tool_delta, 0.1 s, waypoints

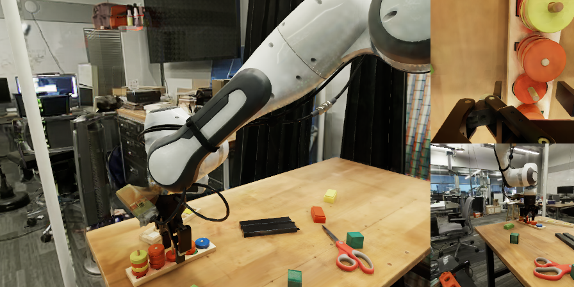R -109 420 601, 0 100 0, -58 0 81, 60. Camera 447, -1 25 97, 100 2 0

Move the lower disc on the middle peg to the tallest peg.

R500499500500500500460
